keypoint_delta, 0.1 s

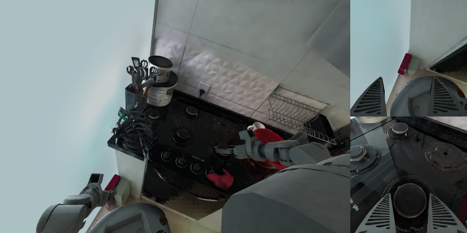R 432 629 437, -20 84 51, 93 0 37, 91. L -187 844 236, -2 90 43, 100 0 5, 119. Base. Head -26 48. Camera 662, 16 69 70, 98 -22 0

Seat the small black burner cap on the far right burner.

R501487498496500499505500503 L500500500500500500500500500 B500500500 E500499
